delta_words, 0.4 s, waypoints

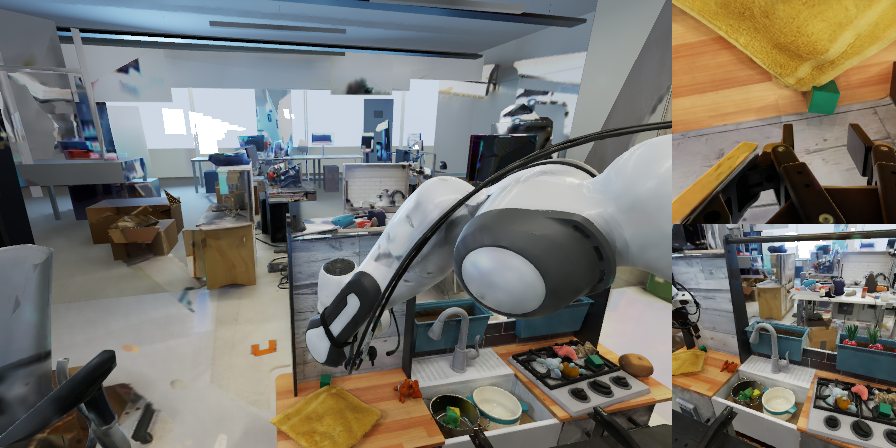R -10 597 707, -5 95 30, -100 -4 -2, 45. Camera 711, 0 28 96, 100 0 0

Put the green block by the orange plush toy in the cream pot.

R left 13 down 10 away 2 cw 2 tipleft 1 close 1
